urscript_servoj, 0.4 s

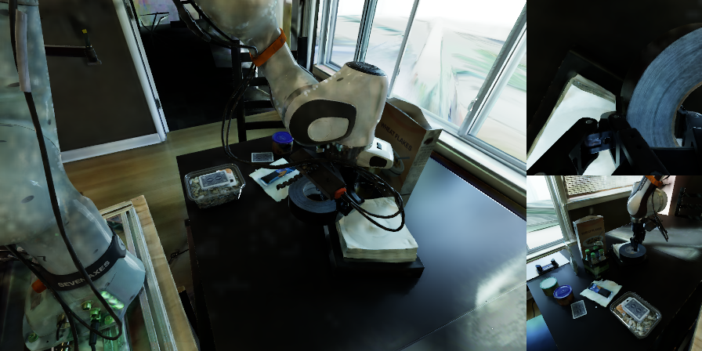R joints 4 19 -16 -131 9 148 -17, 514 -121 141, -1 0 -100, 2 100 0, 43. Camera 152 -407 626, 38 66 -65, 86 -51 -1
servoj([0.0685, 0.3261, -0.2878, -2.2897, 0.1507, 2.5817, -0.2983])
rq_move(132)

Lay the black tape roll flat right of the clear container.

servoj([0.1245, 0.1907, -0.2933, -2.5221, 0.1096, 2.6967, -0.2339])
rq_move(247)
